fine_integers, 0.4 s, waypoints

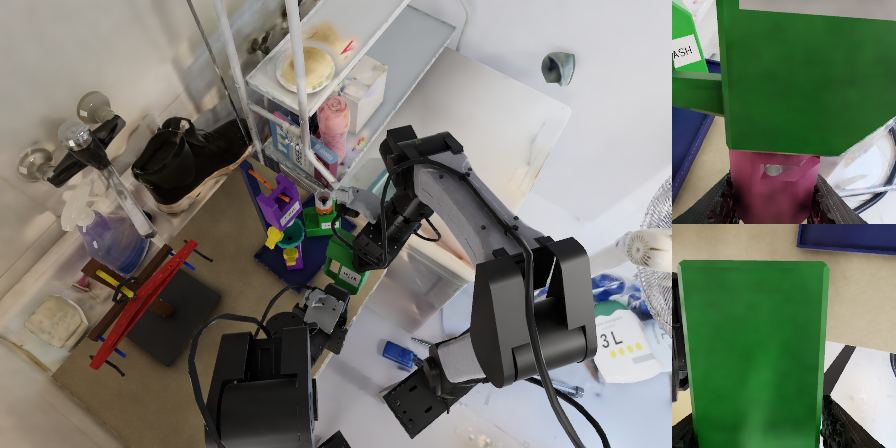R 233 -148 280, 1 49 -87, 33 -83 -46, 48. L 223 -84 177, 37 -81 -46, -90 -44 6, 32. Camera 71 30 987, 32 -23 -92, -58 -81 0
23300,-14764,28005,-26036,-4387,-1286,4777,22271,-8431,17661,19473,-11671,11398,3195

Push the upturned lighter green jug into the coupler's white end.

23538,-14262,27952,-25806,-4431,-1602,0,22145,-8419,17508,19527,-11655,11284,0
